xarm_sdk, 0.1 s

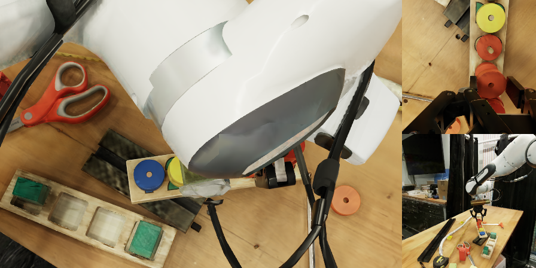R 610 -85 81, -14 0 -99, 65 76 -9, 36. Camera 461 -134 677, 20 17 -96, 64 -76 0
arm.set_servo_cartesian([609.7, -84.8, 81.0, -174.8, -5.9, 139.0])
arm.set_gripper_position(381)

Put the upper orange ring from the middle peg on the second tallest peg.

arm.set_servo_cartesian([613.3, -84.0, 77.3, -175.1, -5.5, 139.1])
arm.set_gripper_position(241)
